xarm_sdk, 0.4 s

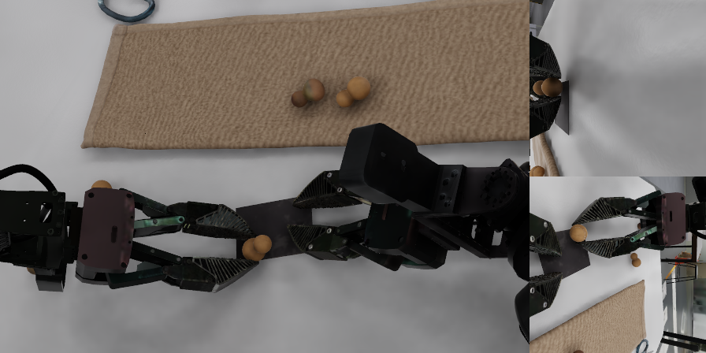R 396 89 10, 13 91 -40, 99 -14 0, 20. L 359 137 16, 12 -79 -60, 99 15 0, 22. Camera 149 -211 710, 35 41 -84, 14 -91 -39
right.set_servo_cartesian([395.8, 88.9, 10.0, 179.7, -66.2, 82.1])
right.set_gripper_position(175)
left.set_servo_cartesian([358.5, 137.4, 15.9, -179.8, 52.9, 98.6])
left.set_gripper_position(196)

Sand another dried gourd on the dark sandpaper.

right.set_servo_cartesian([392.2, 85.7, 1.2, 181.0, -65.2, 80.8])
right.set_gripper_position(169)
left.set_servo_cartesian([359.4, 136.0, 29.2, -172.7, 42.3, 109.1])
left.set_gripper_position(0)
